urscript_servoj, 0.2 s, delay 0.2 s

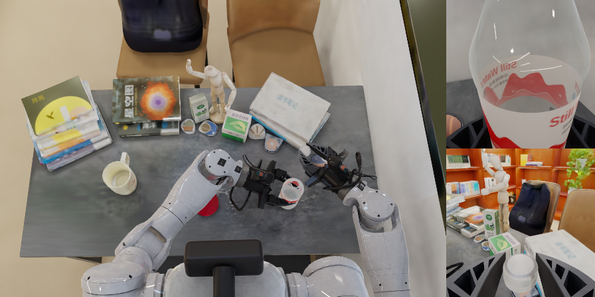R joints 55 53 -71 -117 31 10 36, 392 -229 220, 76 60 -25, 62 -79 0, 31. L joints 69 -86 -47 -69 0 -2 -68, 290 -204 110, -28 -91 -31, -96 29 -1, 54. Camera 13 -9 1305, 34 1 -94, -1 -100 -2
servoj([0.9638, 0.9226, -1.2346, -2.0408, 0.5485, 0.1687, 0.6238]) # right
rq_move(168) # right
servoj([1.1967, -1.4979, -0.8152, -1.2045, -0.0075, -0.0272, -1.1810]) # left
rq_move(100) # left

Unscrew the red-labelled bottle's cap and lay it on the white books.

servoj([1.0339, 0.9549, -1.3080, -2.0030, 0.5142, 0.1909, 0.5335]) # right
rq_move(255) # right
servoj([1.2390, -1.4536, -0.8387, -1.2711, -0.0142, -0.0016, -1.1595]) # left
rq_move(215) # left
